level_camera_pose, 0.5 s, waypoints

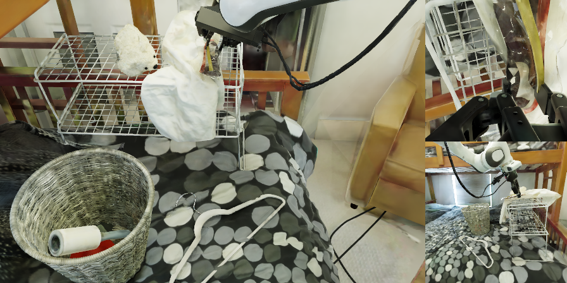R 4 393 871, -23 88 41, -94 -31 13, 32. Camera 807, 0 64 77, 100 0 0
R501598468477588541406469513032

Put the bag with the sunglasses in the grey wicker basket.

R501585468477588541406470513000
